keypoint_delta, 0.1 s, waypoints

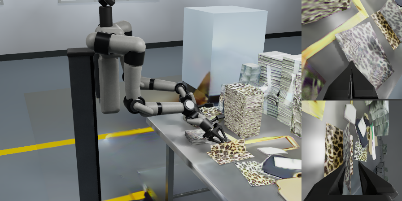R 349 764 1525, 71 55 -44, 24 -78 -58, 33. L 286 796 1756, 47 80 -37, -28 -26 -92, 0. Base. Camera 834, 0 34 94, 100 0 0

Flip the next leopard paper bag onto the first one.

R500498500498507503500501497 L502498499500501501500500501 B500500500
